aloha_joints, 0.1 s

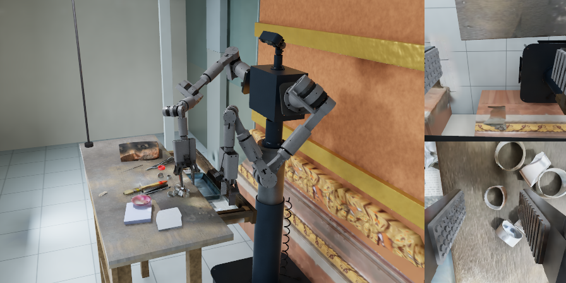R joints -18 110 61 -36 42 85 -39, 444 108 45, -1 17 -99, 100 -1 -1, 43. L joints 43 91 -98 -108 -22 149 -27, 382 434 113, 2 1 -100, -3 -100 -1, 81. Camera 894 1675 836, -32 -88 -34, -94 34 0
[0.750, 1.595, -1.704, -1.888, -0.389, 2.601, -0.478, 1.00, -0.321, 1.924, 1.065, -0.635, 0.725, 1.479, -0.689, 0.53]

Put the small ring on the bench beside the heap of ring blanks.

[0.753, 1.591, -1.707, -1.889, -0.391, 2.602, -0.474, 1.00, -0.320, 1.920, 1.062, -0.641, 0.724, 1.486, -0.685, 0.56]
